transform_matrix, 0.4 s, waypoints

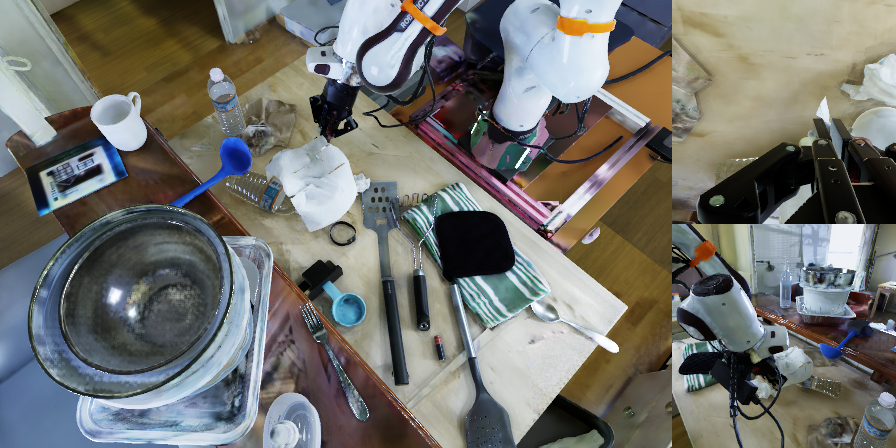R 394 -245 108, 40 1 -92, -10 99 -3, 9. Camera 784 248 917, -29 -34 -89, -75 66 0
matrix: -0.913 -0.102 0.396 0.394 -0.107 0.994 0.009 -0.245 -0.395 -0.035 -0.918 0.108; gripper: 0.009

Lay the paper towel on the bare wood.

matrix: -0.905 0.082 0.417 0.339 0.072 0.997 -0.039 -0.258 -0.419 -0.005 -0.908 0.181; gripper: 0.000
